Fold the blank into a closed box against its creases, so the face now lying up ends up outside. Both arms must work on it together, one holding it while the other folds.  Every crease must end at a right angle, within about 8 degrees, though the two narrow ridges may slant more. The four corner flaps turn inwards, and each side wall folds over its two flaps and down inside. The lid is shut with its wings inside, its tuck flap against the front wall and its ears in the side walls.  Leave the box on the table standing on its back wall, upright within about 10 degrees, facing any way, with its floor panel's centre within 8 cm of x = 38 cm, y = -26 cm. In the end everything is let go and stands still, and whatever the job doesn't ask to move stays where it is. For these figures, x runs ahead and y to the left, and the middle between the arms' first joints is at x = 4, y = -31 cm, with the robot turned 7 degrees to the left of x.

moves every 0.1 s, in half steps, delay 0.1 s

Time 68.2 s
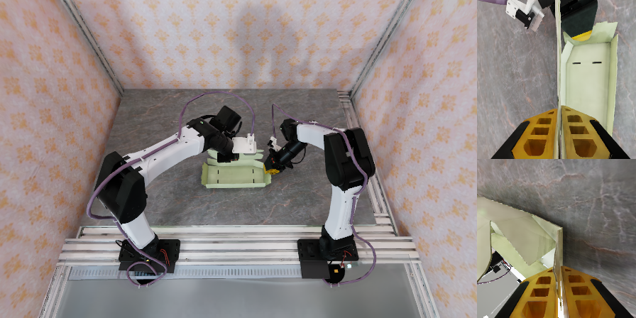C560 R528707353443577472580560502001 L498681362538589525504526403001

hold
hold
hold
hold
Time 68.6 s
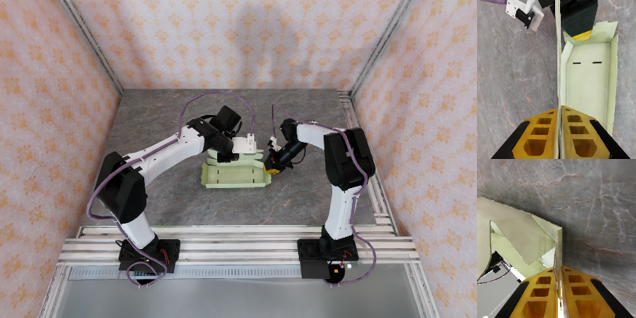C560 R528707353443577472580560502001 L498681362538589525504526404001

R501500499 L500500506491500503499
R504502499 L501498510482500501499
R507504499 L501498513473502501499
R507504499 L496500510469502499499
R509506497 L494500506463502499499
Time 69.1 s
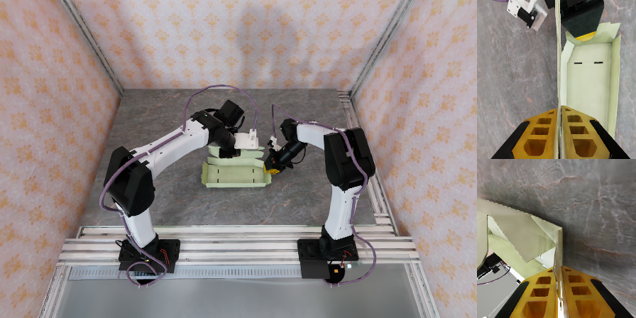C560 R528707354443578473580560502001 L499681365536591520503520402001

R510508496 L494500500463502499499
R509510495 L496502496460502499499
R510512493 L495504491459502498499
R507508493 L486498486462502492499
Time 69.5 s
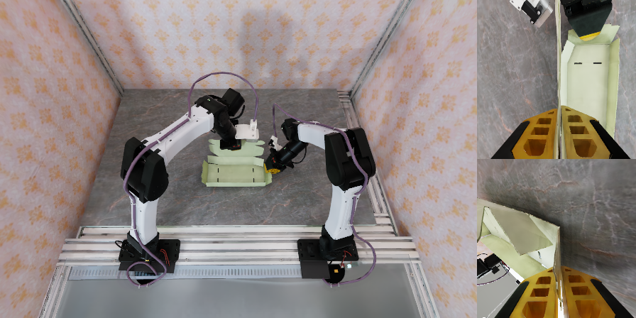C560 R529707354443578474580560503001 L500681370535594508503507400001

R506506492 L481494480468502487499
R506506492 L481492474475502488499
R503504492 L484492471479504487499
R503500492 L485490470482504487499
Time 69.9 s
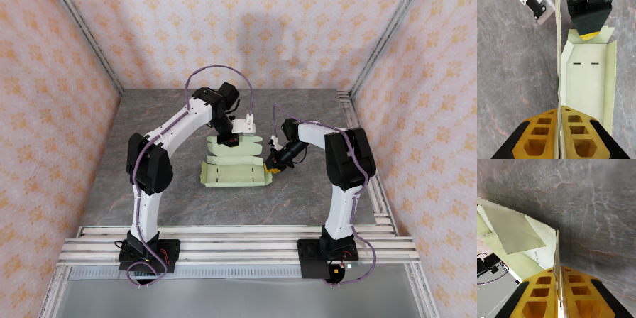C560 R529707354443578474580560503001 L497681372538592500504498400001

R502498490 L484488469485504484499
R500496492 L482488467486504483499
R500492492494500500500 L479482467489504483499
R500492492 L482478470492504486499
